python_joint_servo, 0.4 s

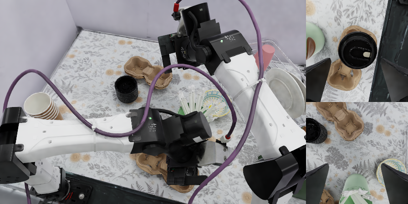R joints 37 116 126 -53 3 4, 422 1 262, 62 37 -69, 52 -85 0, 92. L joints -67 98 84 -45 10 14, 143 -75 156, 5 -55 -84, -99 -11 2, 91. Camera -31 -23 750, 51 13 -85, 24 -97 0
right.servo_j([0.638, 2.029, 2.195, -0.932, 0.058, 0.073])
right.gripper.move(0.092)
left.servo_j([-1.164, 1.702, 1.466, -0.784, 0.180, 0.247])
left.gripper.move(0.091)

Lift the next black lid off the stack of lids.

left.servo_j([-1.160, 1.696, 1.527, -0.853, 0.188, 0.262])
left.gripper.move(0.092)
